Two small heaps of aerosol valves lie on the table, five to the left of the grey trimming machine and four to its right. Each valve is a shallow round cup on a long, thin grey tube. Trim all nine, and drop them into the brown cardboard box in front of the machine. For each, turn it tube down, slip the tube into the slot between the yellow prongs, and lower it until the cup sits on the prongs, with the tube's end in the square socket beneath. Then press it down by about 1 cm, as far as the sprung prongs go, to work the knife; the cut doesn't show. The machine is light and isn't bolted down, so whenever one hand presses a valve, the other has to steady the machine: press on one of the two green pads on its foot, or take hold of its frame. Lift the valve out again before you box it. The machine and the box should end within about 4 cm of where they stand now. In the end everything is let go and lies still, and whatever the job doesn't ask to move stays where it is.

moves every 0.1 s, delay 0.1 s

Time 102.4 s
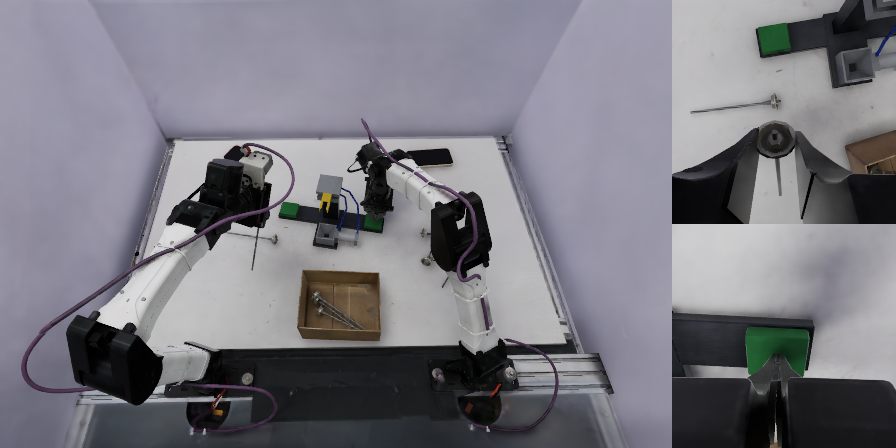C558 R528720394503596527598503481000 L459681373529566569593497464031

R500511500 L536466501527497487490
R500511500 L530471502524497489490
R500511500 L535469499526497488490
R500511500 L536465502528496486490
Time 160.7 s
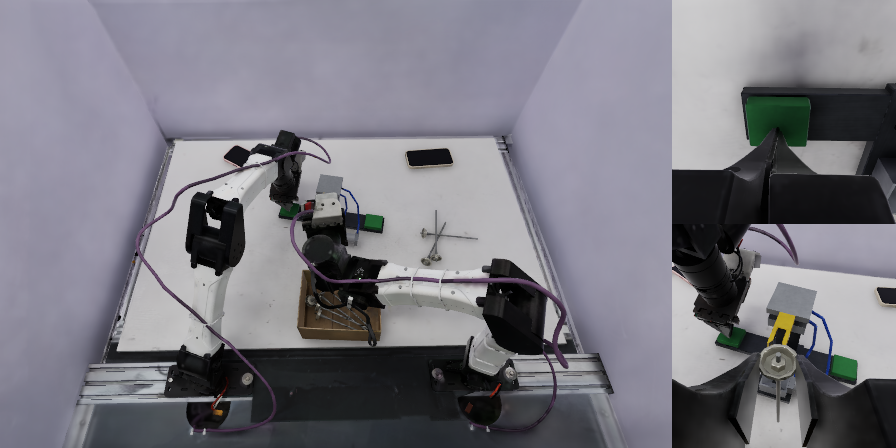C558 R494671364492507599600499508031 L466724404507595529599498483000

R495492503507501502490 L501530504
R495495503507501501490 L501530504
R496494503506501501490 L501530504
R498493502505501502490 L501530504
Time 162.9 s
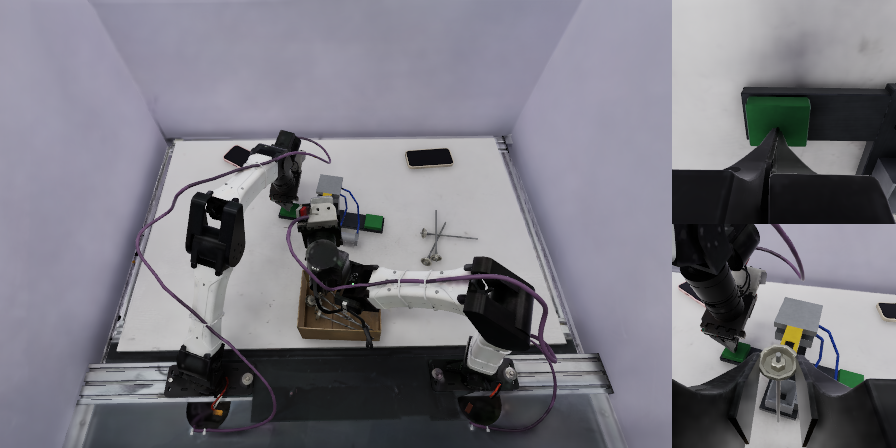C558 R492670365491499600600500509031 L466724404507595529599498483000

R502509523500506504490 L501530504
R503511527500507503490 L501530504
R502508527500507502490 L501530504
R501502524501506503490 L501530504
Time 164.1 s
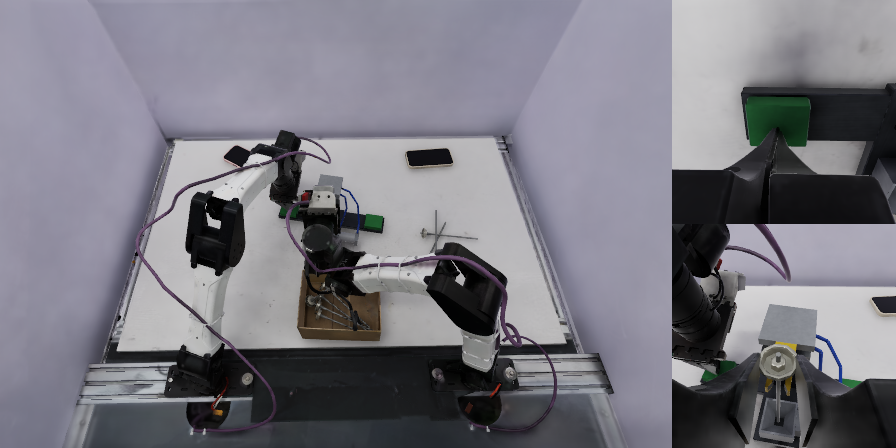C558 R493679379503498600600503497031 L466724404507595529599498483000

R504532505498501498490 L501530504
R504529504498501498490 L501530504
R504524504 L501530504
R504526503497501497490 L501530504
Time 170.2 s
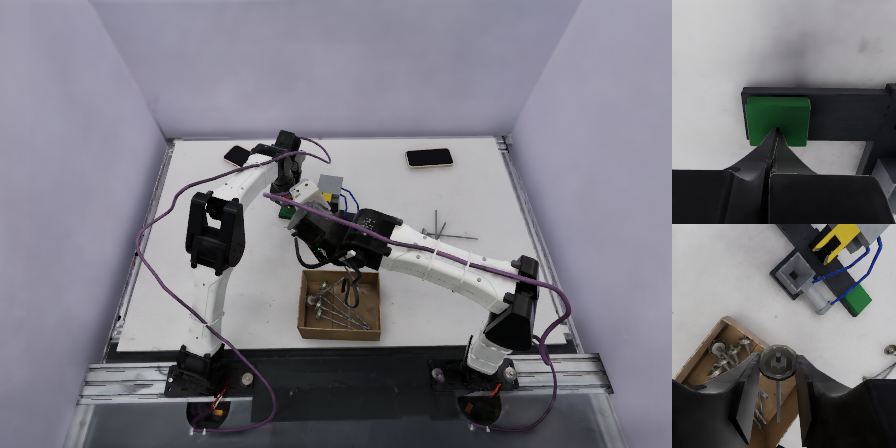C558 R496674346473571565581481555031 L466724404507595529599498483000

R484516481485485498490 L501530504
R484515484486486499490 L501530504
R485516486487486500490 L501530504
R486514490489488500490 L501530504
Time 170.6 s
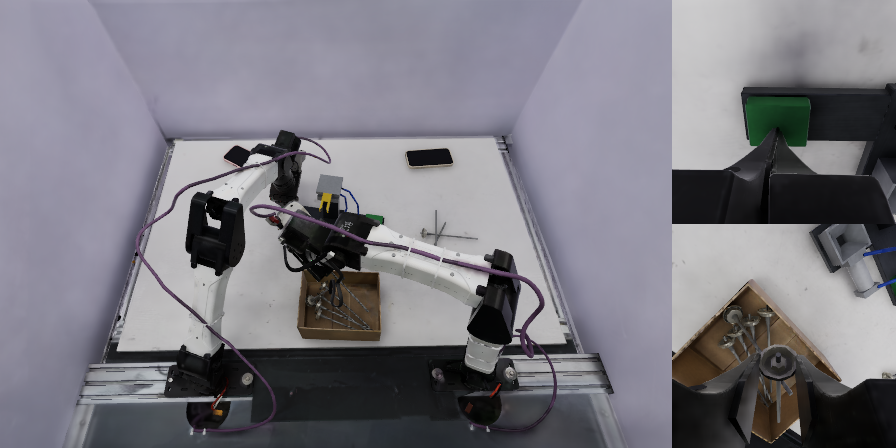C558 R493686339474584547572485568031 L466724404507595529599498483000

R488521490488487499490 L501530504
R490526489488487498490 L501530504
R491528489487487498490 L501530504
R493528489489488498490 L501530504
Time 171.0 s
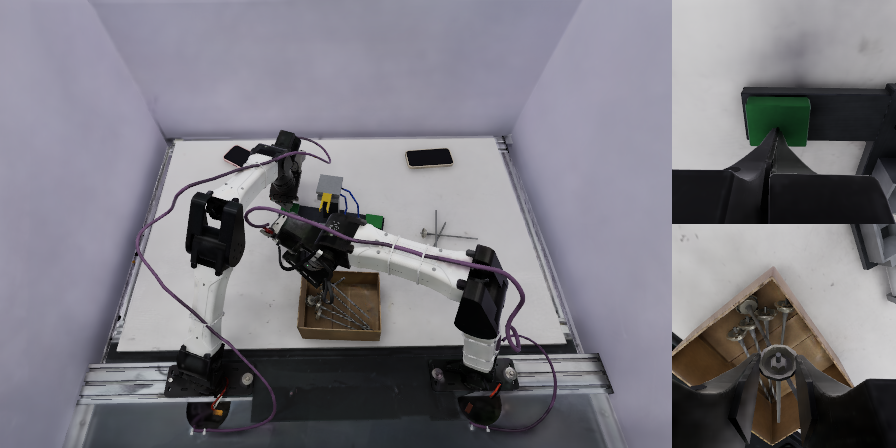C558 R492694336474591533564490576031 L466724404507595529599498483000

R493524490491490500490 L501530504
R494517492493491501490 L501530504
R492511494495493503490 L501530504
R491507497496494504490 L501530504
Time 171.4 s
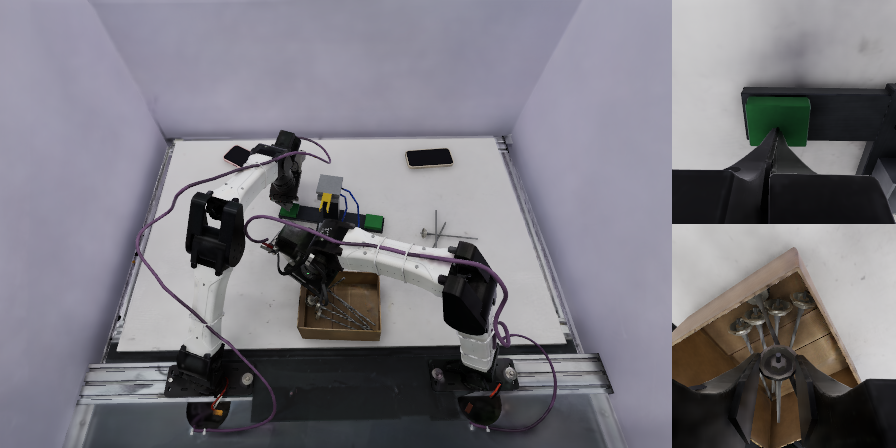C558 R493704333478595520557495582031 L466724404507595529599498483000

R492506498497495504490 L501530504
R492505499497495504490 L501530504
R492504499498496503490 L501530504
R492504499498496503490 L501530504
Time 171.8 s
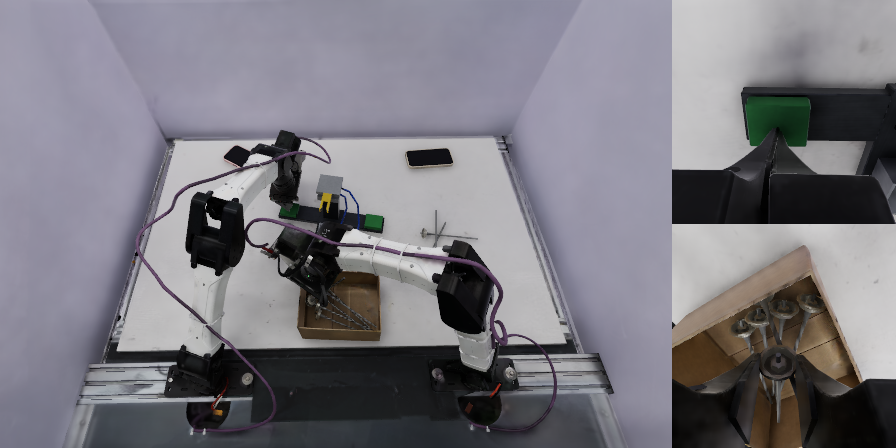C558 R493707332479596517555497583031 L466724404507595529599498483000

R493505498498496503490 L501530504
R493502499498496503490 L501530504
R493499500499497504490 L501530504
R492496501500498504490 L501530504
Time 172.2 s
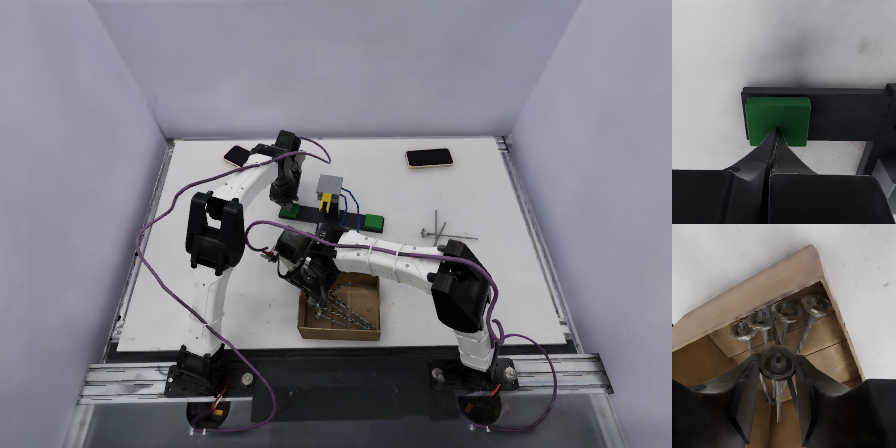C558 R493709331480597515554498584031 L466724404507595529599498483000

R492495501500498505516 L501530504
R492494502500498505516 L501530504
R493494501500498504515 L501530504
R494495501501499504500 L501530504
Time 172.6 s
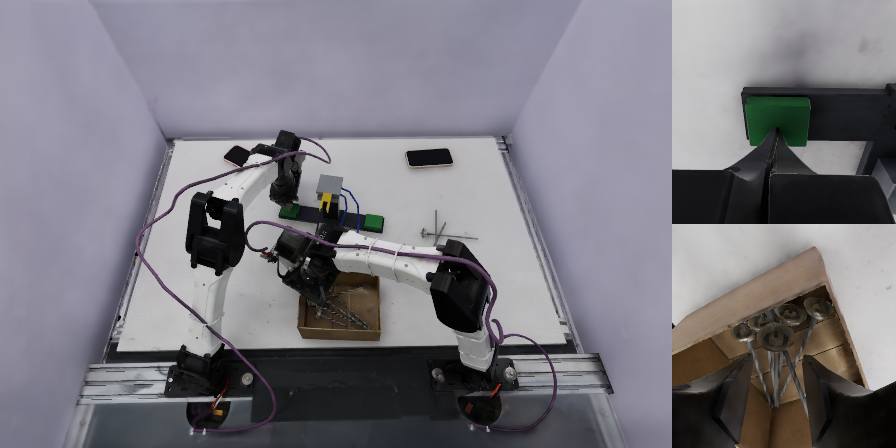C558 R492710331478597514553499585045 L466724404507595529599498483000

R495495501501499503500 L501530504
R496495501 L501530504
R498495500 L501530504
R499496500 L501530504
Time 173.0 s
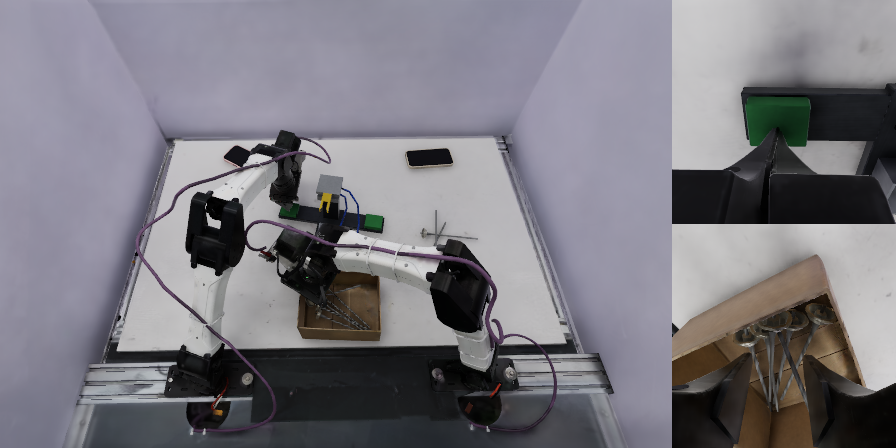C558 R491710332477596514552500585045 L466724404507595529599498483000

R499496500 L501530504
R499496500 L501530504
R500496500 L501530504
R500496500 L501530504
R500496500 L501530504
R500496500 L501530504
R500496500 L501530504
R500496500 L501530504
R500497500 L501530504
R500498500 L501530504
L501530504
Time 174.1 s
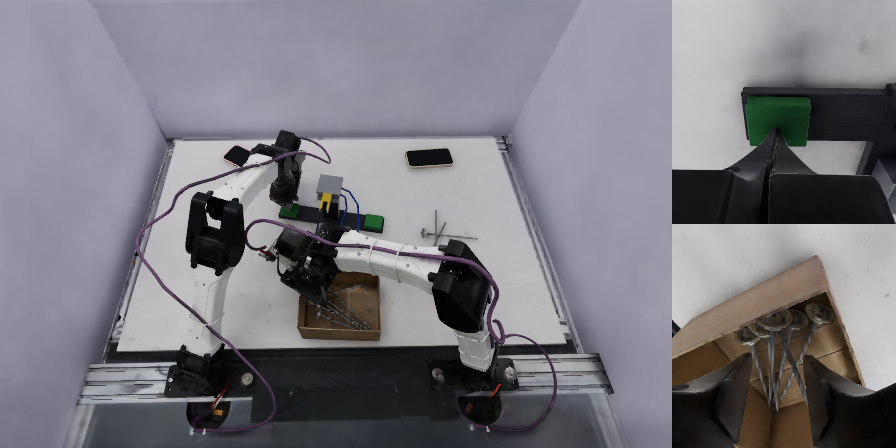C558 R491709332476596514552500585045 L466724404507595529599498483000

L501530504
L501530504
R505488502499504499500 L501530504
R509476503498509499500 L501530504
R520469509497513498500 L501530504
R530467516496517498500 L501530504
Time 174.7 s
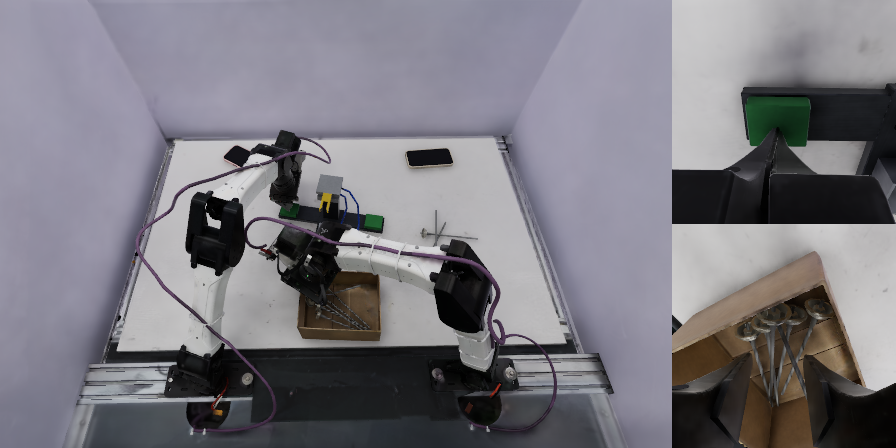C558 R492706332476596514554501584045 L466724404507595529599498483000

R540470519495518497500 L501530504
R545478521494519497500 L501530504
R545485520494518496500 L501530504
R544490519494517497500 L501530504
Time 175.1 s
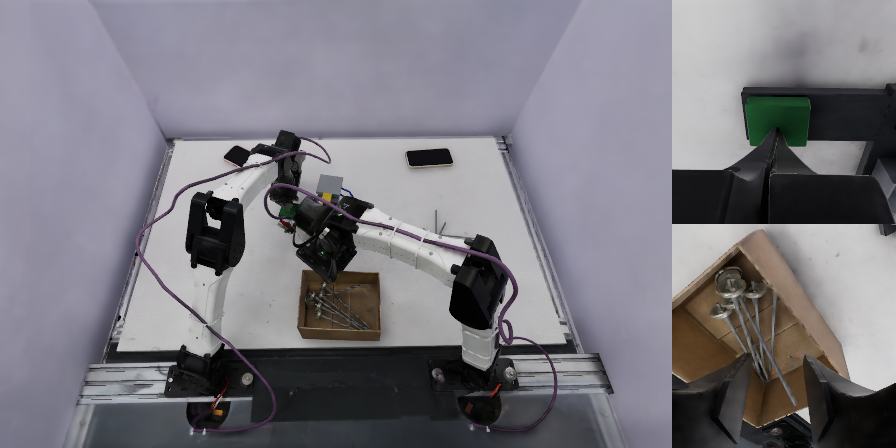C558 R502697340479596516567502574045 L466724404507595529599498483000

R531495511494512497500 L501530504
R531499511494512497500 L501530504
R533502511493512497500 L501530504
R539503516493515497500 L501530504
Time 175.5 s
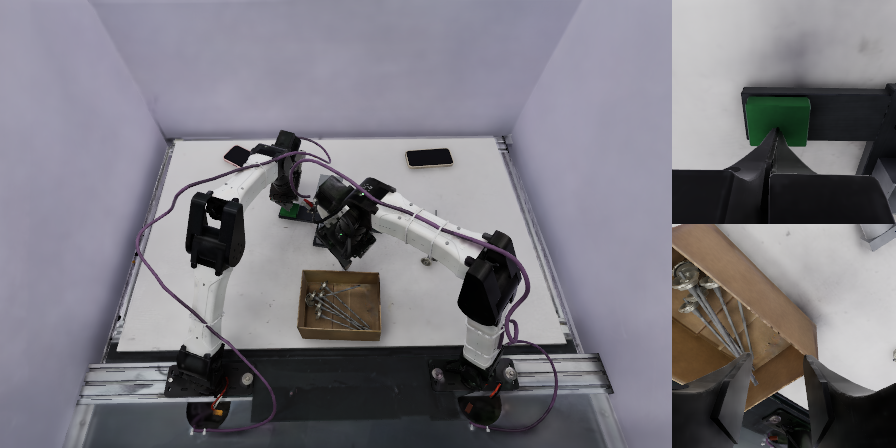C558 R511695347483597516576503565045 L466724404507595529599498483000

R533502512494512497500 L501530504
R534504511494512497505 L501530504
R533507509493512496505 L501530504
R539508513492514496500 L501530504
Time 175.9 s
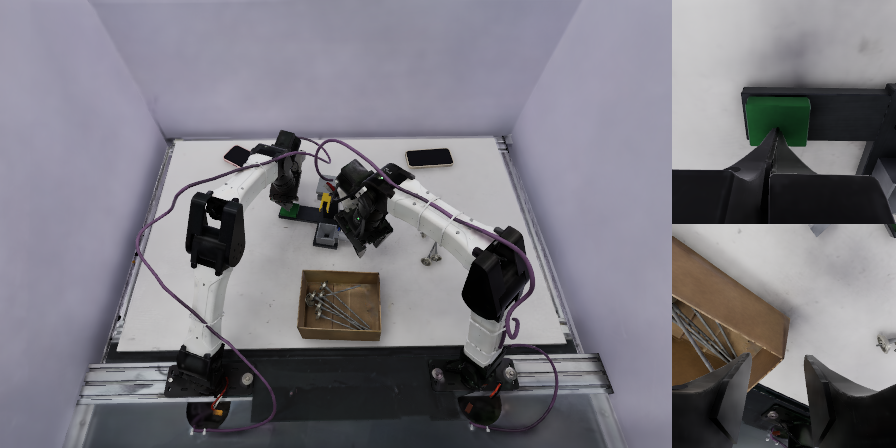C558 R521694355486598516585504553049 L466724404507595529599498483000

R533508509493512496500 L501530504
R534510510492512496500 L501530504
R532512511492511497500 L501530504
R537513515491513497500 L501530504
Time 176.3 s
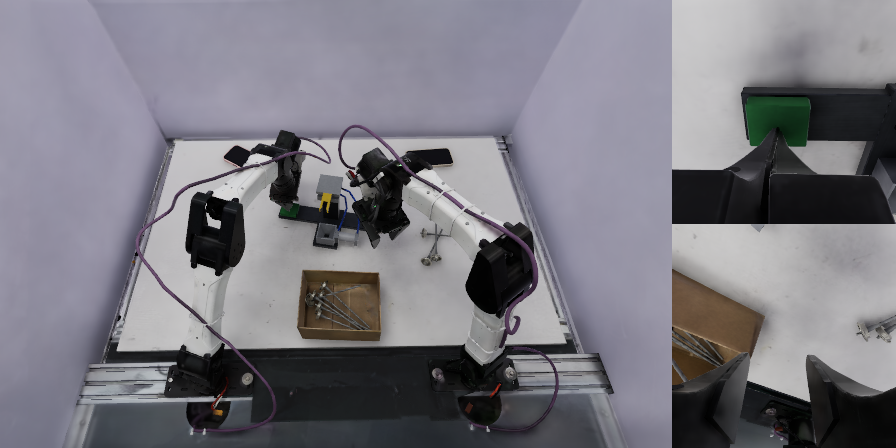C558 R530694360489598516590504543049 L466724404507595529599498483000

R530513512492511497500 L501530504
R530516513492511496500 L501530504
R528518515491511496500 L501530504
R533519520491513496500 L501530504
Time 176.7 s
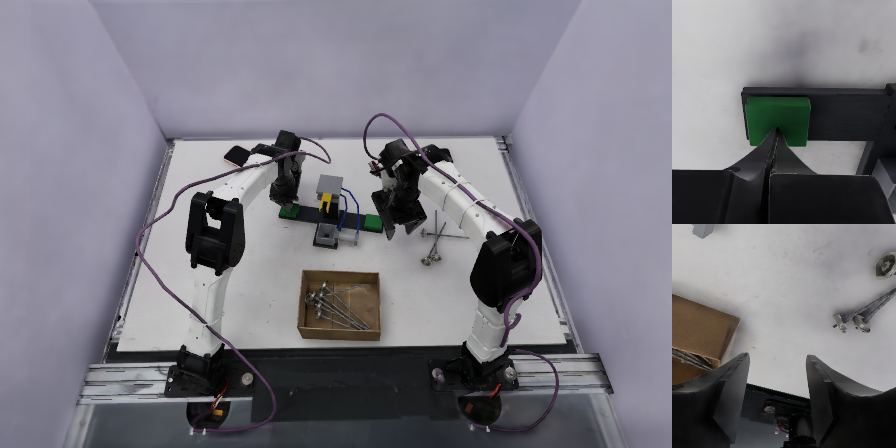C558 R539695366491599515595504531049 L466724404507595529599498483000

R528516517492511497500 L501530504
R530517516492511497500 L501530504
R529516516492511497500 L501530504
R533518521491513497500 L501530504
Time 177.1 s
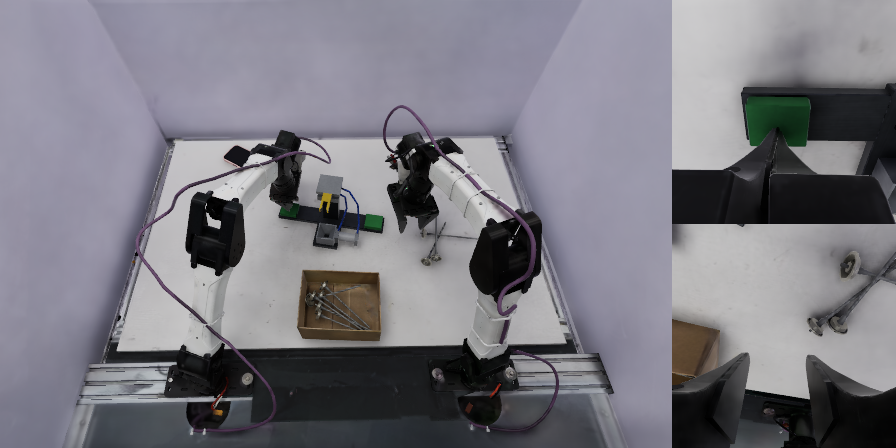C558 R548697372494599512598503519049 L466724404507595529599498483000

R528518516492511497500 L501530504
R530521514491511497500 L501530504
R529521513491511497500 L501530504
R531520517491513498500 L501530504
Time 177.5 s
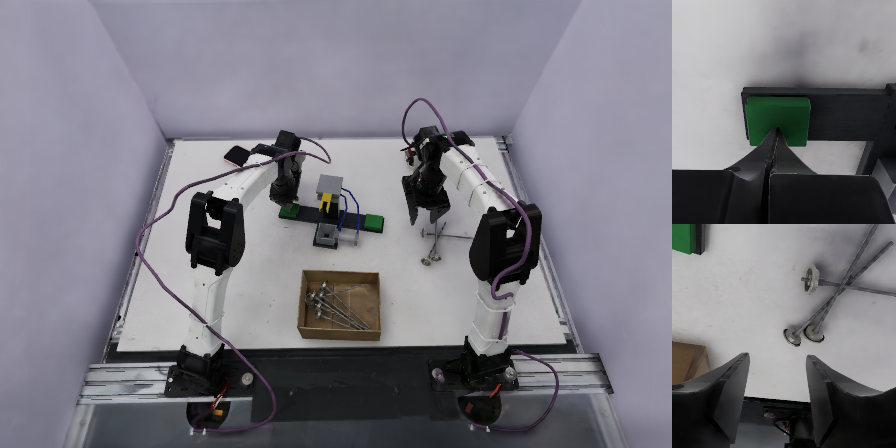C558 R557700380496599510600503507049 L466724404507595529599498483000

R527520514491512498500 L501530504
R525522509491511498505 L501530504
R519521505491509498505 L501530504
R515520505492509498500 L501530504
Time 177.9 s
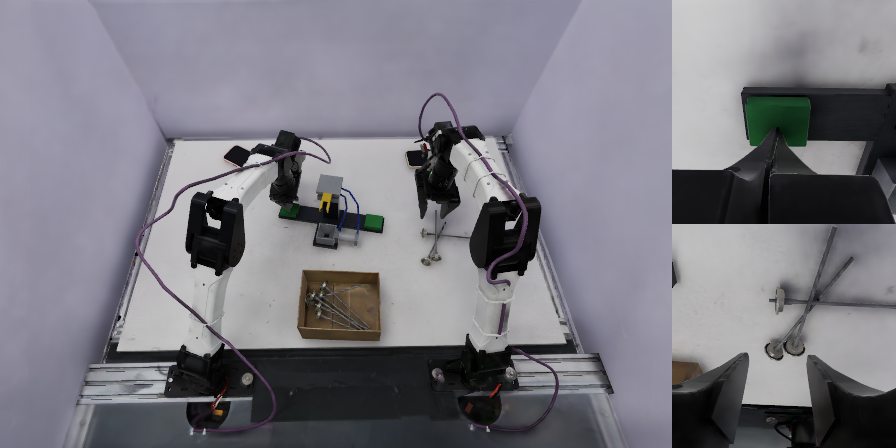C558 R564703385498600508600503497052 L466724404507595529599498483000

R515520506492509498500 L501530504
R514519503492508498500 L501530504
R513518502493507498500 L501530504
R511517500493506498500 L501530504
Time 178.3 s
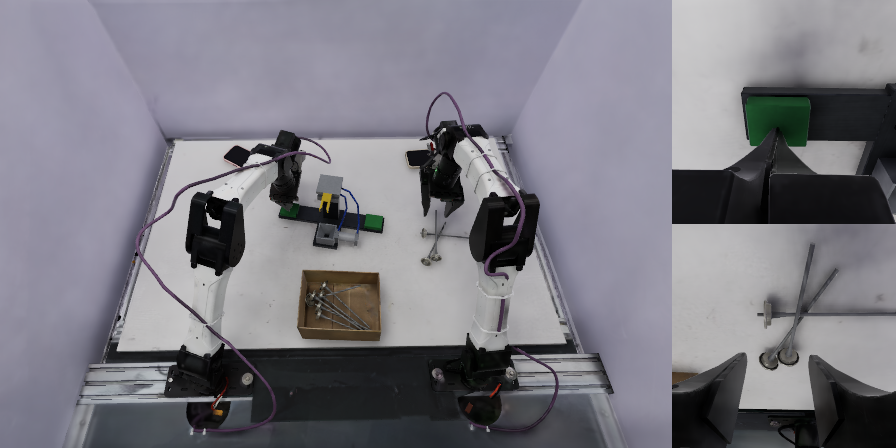C558 R568706389498600506600502491053 L466724404507595529599498483000

R511516500493506498500 L501530504
R511516501493506498500 L501530504
R511517501493506497500 L501530504
R509516498493505497500 L501530504
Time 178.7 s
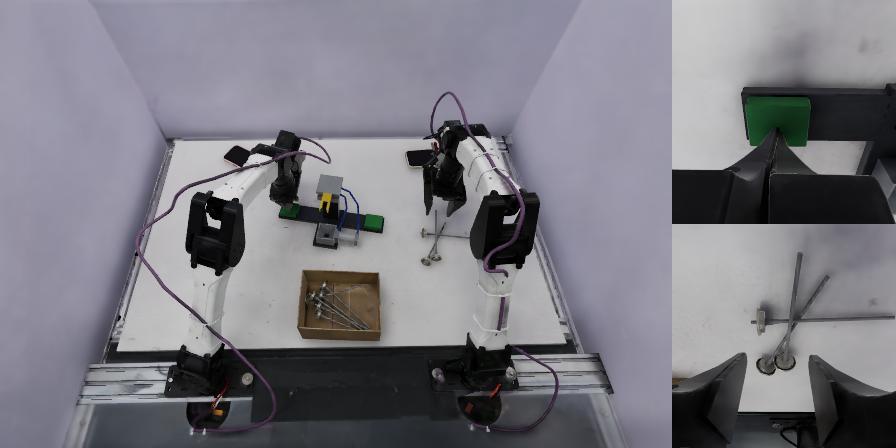C558 R570707390498600506599502488053 L466724404507595529599498483000

R507514496493504498500 L501530504
R505513495493503498500 L501530504
R505512495493503498500 L501530504
R505512496494503498500 L501530504
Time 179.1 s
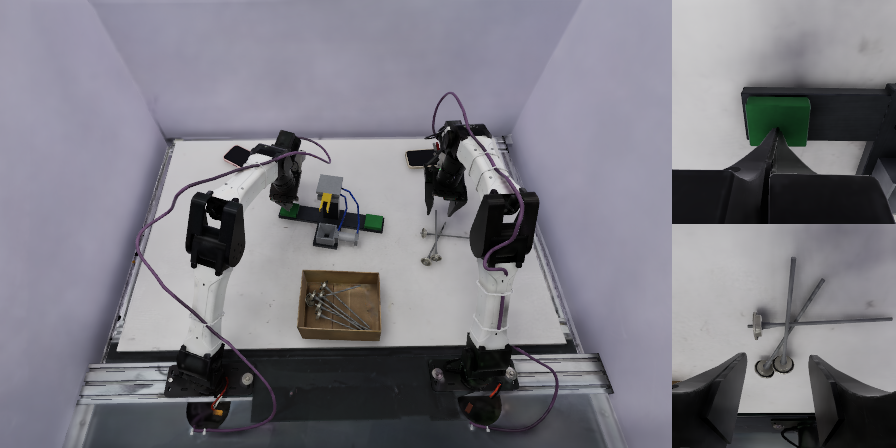C558 R570707391499600505599502487053 L466724404507595529599498483000

R505513496494503498500 L501530504
R505512496494502498500 L501530504
R503508496496502498500 L501530504
R502502498 L501530504
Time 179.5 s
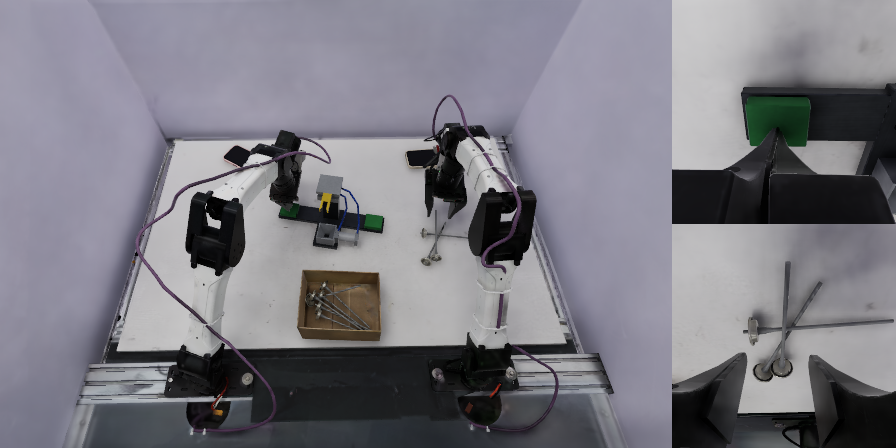C558 R571711391500600501599500485053 L466724404507595529599498483000

R500498499 L501530504
R500497500 L501530504
R499497500 L501530504
R499497500 L501530504
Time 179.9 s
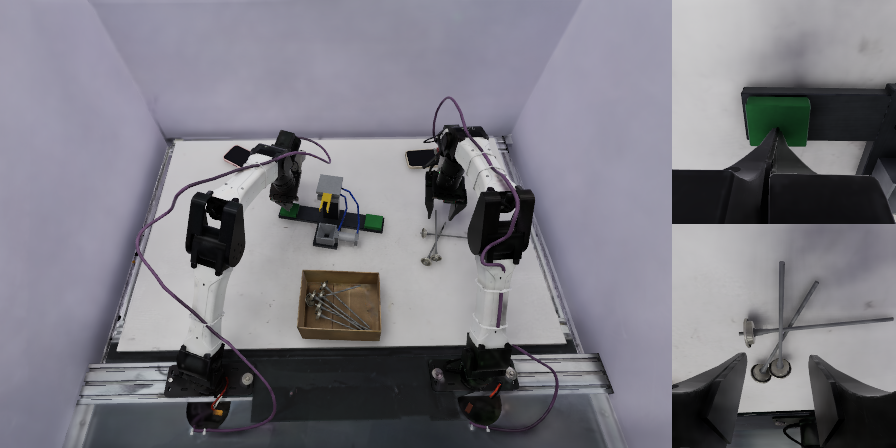C558 R572711390501600500599499484053 L466724404507595529599498483000

R499497500 L501530504
R499498500 L501530504
R499498500 L501530504
R499498500 L501530504
R499498500 L501530504
R499498500 L501530504
R499498500 L501530504
R499498500 L501530504
R499498499 L501530504
R499498499 L501530504
R499498499 L501530504
R500498499 L501530504
L501530504
L501530504
L501530504
L501530504
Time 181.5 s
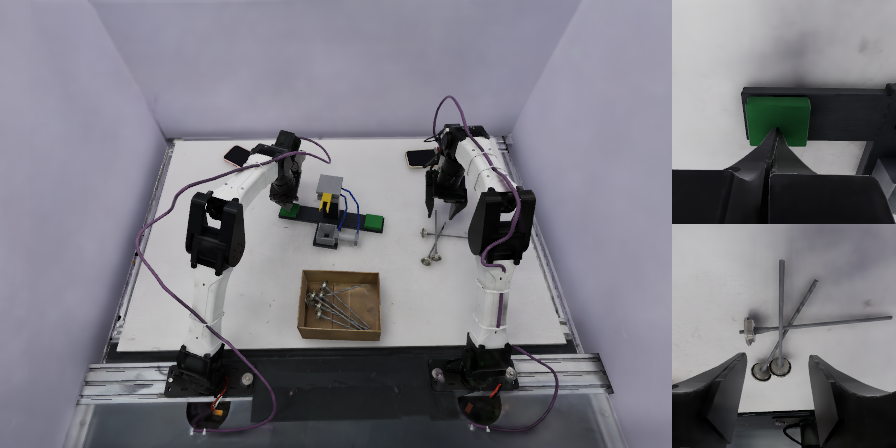C558 R572710390501600500599499483053 L466724404507595529599498483000

L501530504
L501530504
L501530504
L501530504
L501530504
R501510501500500500482 L501530504
R502519502500500500482 L501530504
R502519502500500501487 L501530504
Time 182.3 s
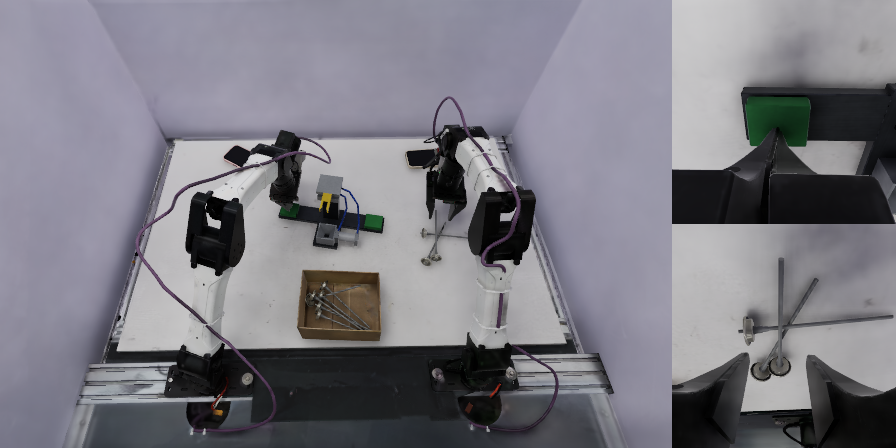C558 R572712389501600499599499484043 L466724404507595529599498483000

R502519507502500501488 L501530504
R502518509503500501488 L501530504
R502519508502500501491 L501530504
R502518507 L501530504
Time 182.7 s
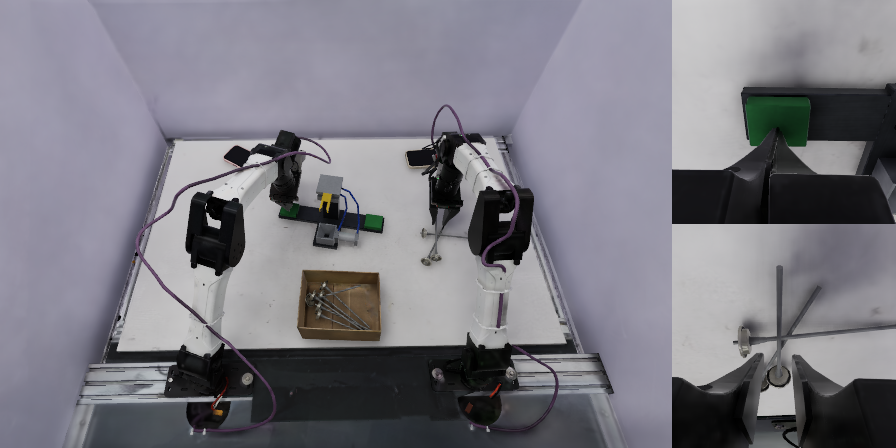C558 R572716388501600498599498484025 L466724404507595529599498483000

R502516508 L501530504
R502517507 L501530504
R502518506 L501530504
R502520505 L501530504
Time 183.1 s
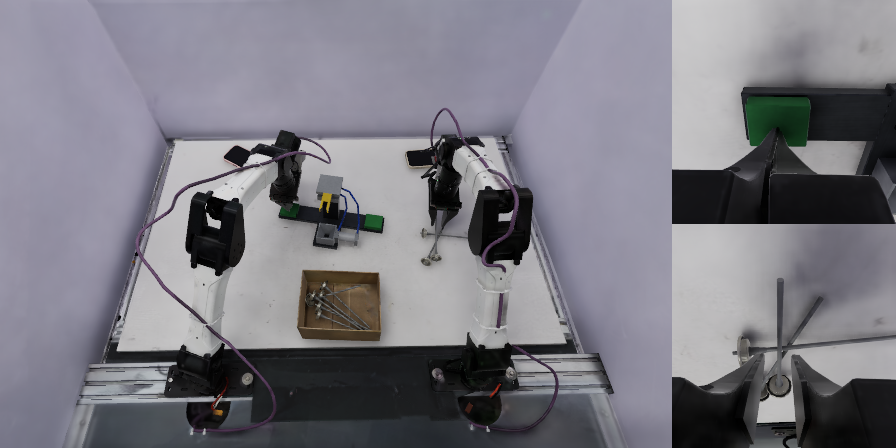C558 R572719389501600499599499484025 L466724404507595529599498483000

R502519505 L501530504
R502516505 L501530504
R502514505 L501530504
R502513504 L501530504
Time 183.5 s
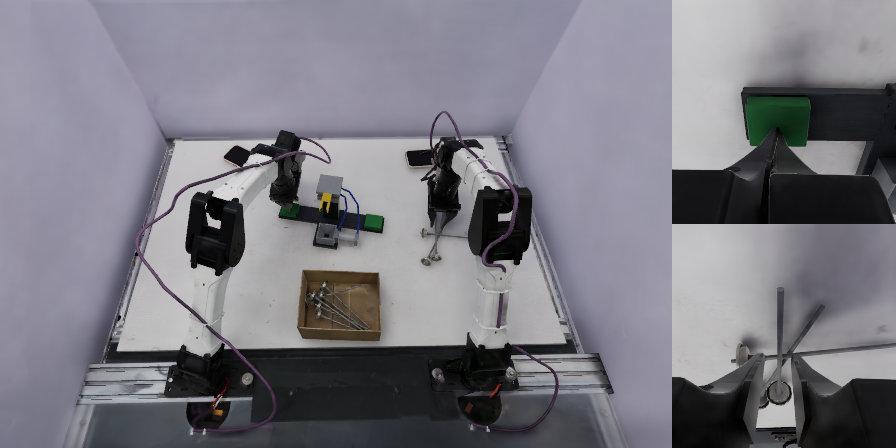C558 R572720389501600500599499484025 L466724404507595529599498483000

R502512503 L501530504
R502512503 L501530504
R502512502 L501530504
R502512501 L501530504
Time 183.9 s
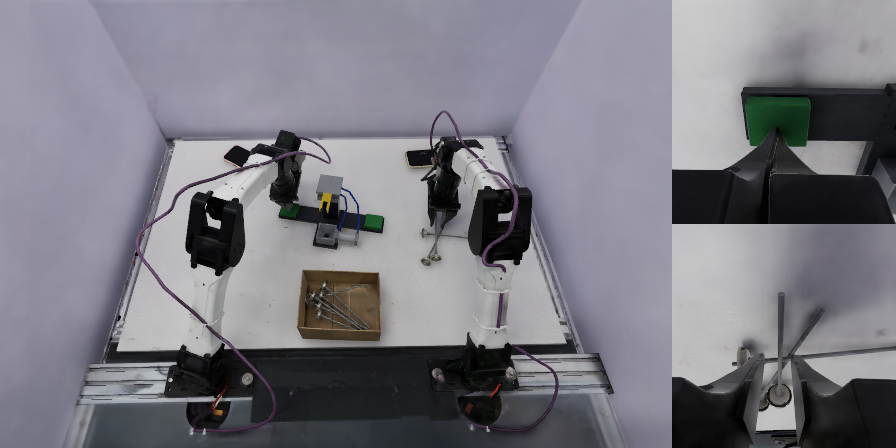C558 R572721390501600501599499484025 L466724404507595529599498483000

R502510500 L501530504
R501505500 L501530504
L501530504
R499498500 L501530504
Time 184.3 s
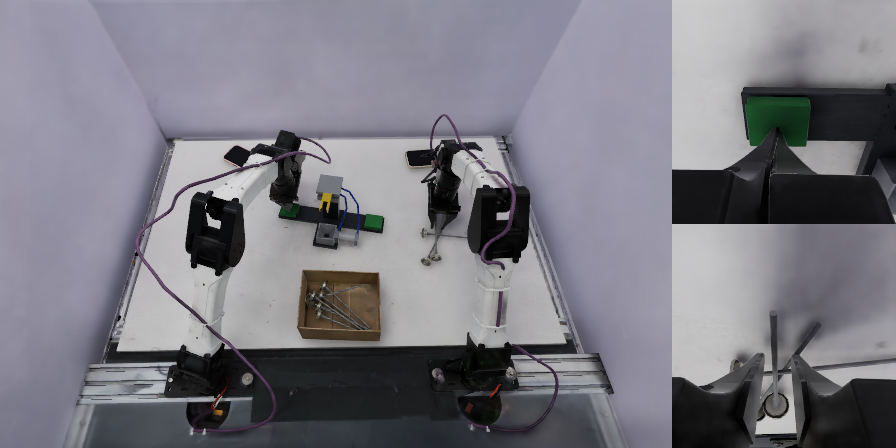C558 R573724390501600499599499483025 L466724404507595529599498483000

R499498500 L501530504
R499498500 L501530504
R499498500 L501530504
R499498500 L501530504
R499498500 L501530504
R499498500 L501530504
R499498500 L501530504
L501530504
R499498500 L501530504
L501530504
L501530504
L501530504
L501530504
L501530504
R500498500501501500476 L501530504
R500498500501500500476 L501530504
R500498500501500500486 L501530504
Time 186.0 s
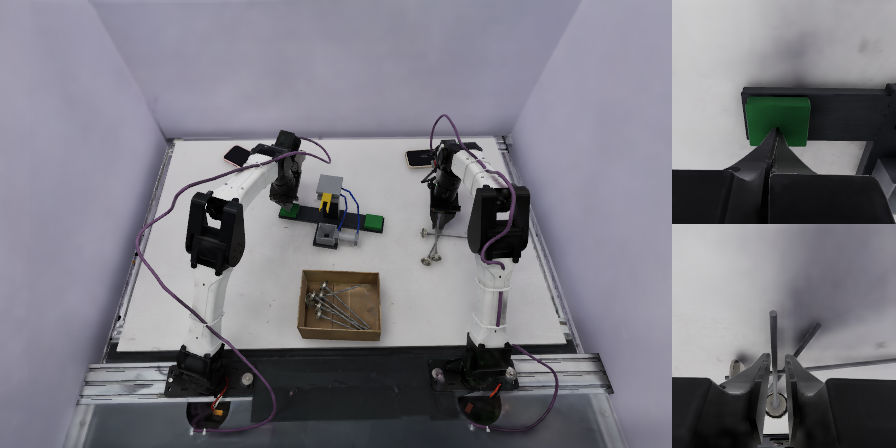C558 R573724390501600499599499484009 L466724404507595529599498483000

R500499500 L501530504
L501530504
L501530504
R503488496 L501530504
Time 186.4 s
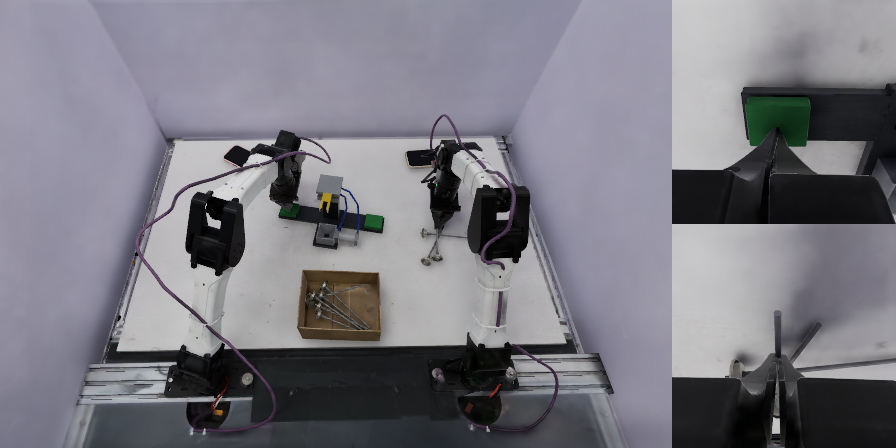C558 R573724390501600499599499484004 L466724404507595529599498483000

R507476493501501500498 L501530504
R513470487500508500498 L501530504
R519466482500516500498 L501530504
R525471476498523501498 L501530504
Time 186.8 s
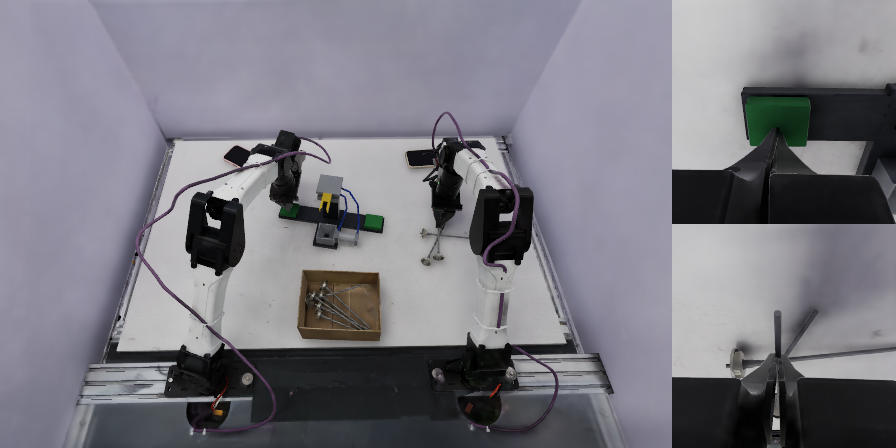C558 R574718389501600501598499480004 L466724404507595529599498483000

R527478471496527501498 L501530504
R526486470496528502498 L501530504
R524491470496528502498 L501530504
R523495471496527502498 L501530504
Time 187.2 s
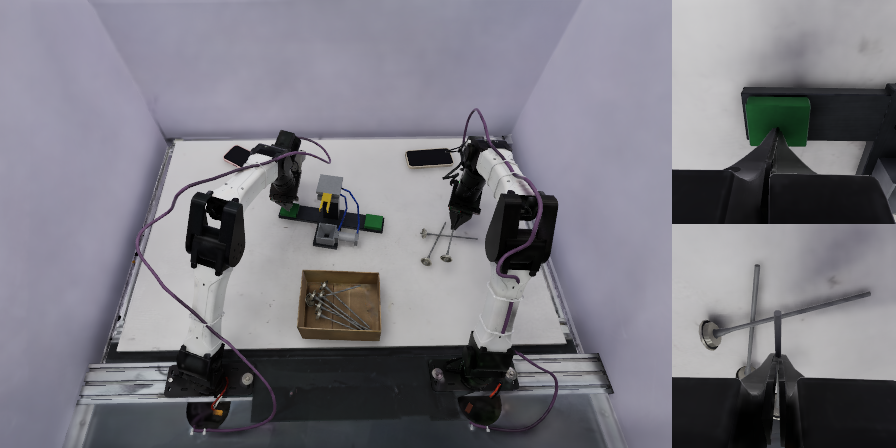C558 R582713382500600499591499459004 L466724404507595529599498483000

R523496474498528502498 L501530504
R523500476498528502498 L501530504
R523504476498528502498 L501530504
R523508480499528501498 L501530504
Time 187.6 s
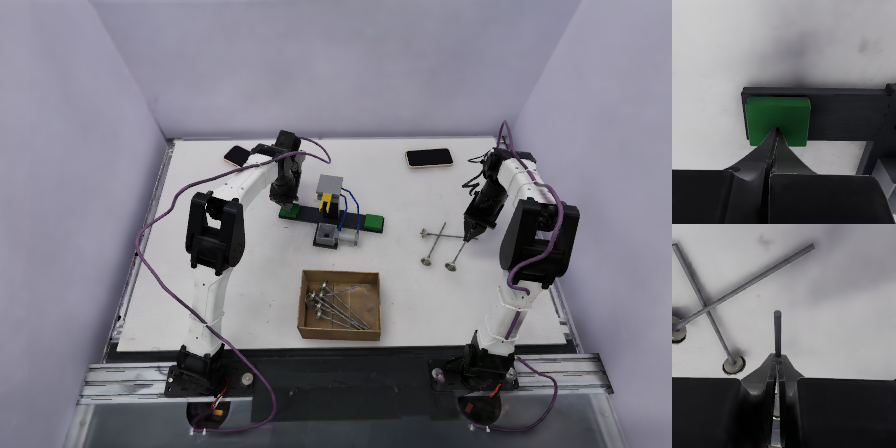C558 R589713373498600495578498437004 L466724404507595529599498483000

R523512481500528501498 L501530504
R520516485500526500498 L501530504
R517517490501523500498 L501530504
R513515496501520500498 L501530504
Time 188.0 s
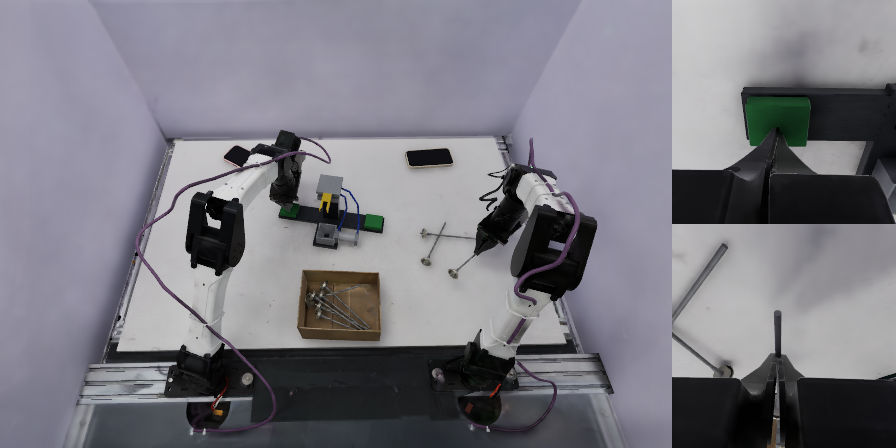C558 R597717365495600492557497418004 L466724404507595529599498483000

R509511500502514500498 L501530504
R507509502502512500498 L501530504
R506509502502511500498 L501530504
R505509501501511500498 L501530504
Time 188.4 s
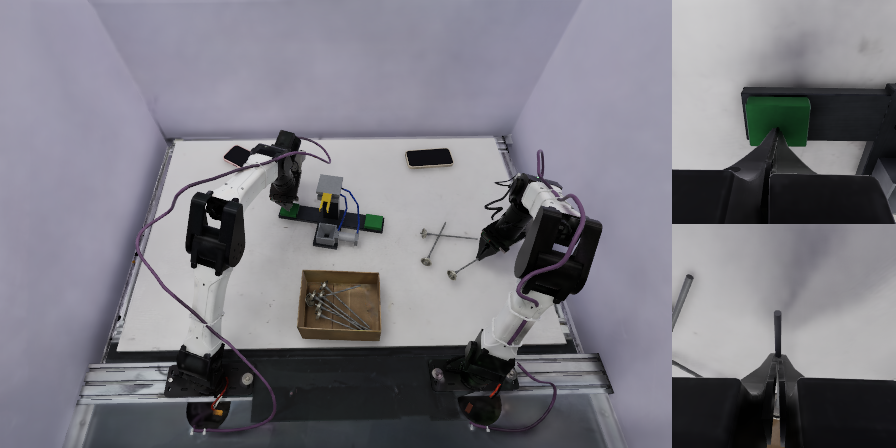C558 R598721364494600494548497412004 L466724404507595529599498483000

R505509500501510500498 L501530504
R505508501500510500498 L501530504
R505509500500510500498 L501530504
R505508501500509500498 L501530504
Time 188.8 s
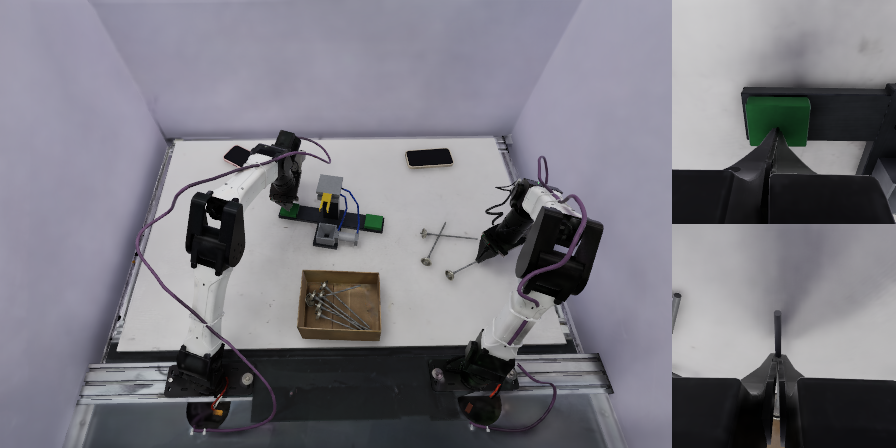C558 R599723364494600494542497409004 L466724404507595529599498483000

R505507500500507500498 L501530504
R504504500500505500498 L501530504
R503503501500504500523 L501530504
R503502500500503500523 L501530504
